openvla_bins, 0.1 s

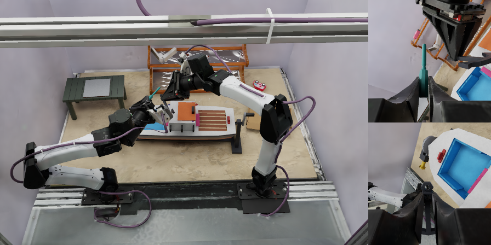R -74 -101 1267, -83 10 55, 56 22 80, 15. L -128 -82 1175, 44 -72 54, 53 69 49, 11. Camera 1172, 0 -66 -75

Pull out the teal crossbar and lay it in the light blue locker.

122 128 135 131 139 123 0 123 130 129 118 129 121 0
